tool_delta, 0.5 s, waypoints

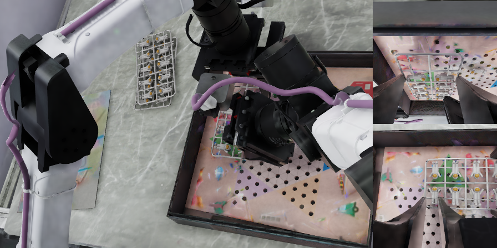R -182 664 308, -82 54 18, 23 2 97, 19. L -184 666 410, -1 100 -2, 96 1 -30, 76. Camera 718, -35 82 45, 92 39 0

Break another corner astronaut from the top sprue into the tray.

R501501500499500499481 L501500500500500500460
